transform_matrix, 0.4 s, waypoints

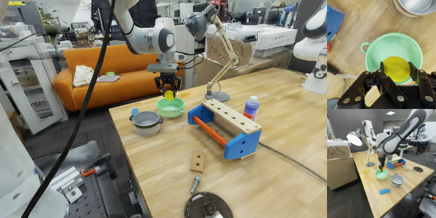R 579 299 106, 1 -3 -100, -58 82 -3, 53. Camera 161 -336 451, 45 75 -49, 84 -53 -5
matrix: -0.816 -0.578 0.011 0.579 -0.578 0.815 -0.034 0.299 0.011 -0.034 -0.999 0.106; gripper: 0.053

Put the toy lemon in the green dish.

matrix: -0.798 -0.603 0.002 0.584 -0.603 0.798 -0.005 0.304 0.001 -0.005 -1.000 0.095; gripper: 0.014
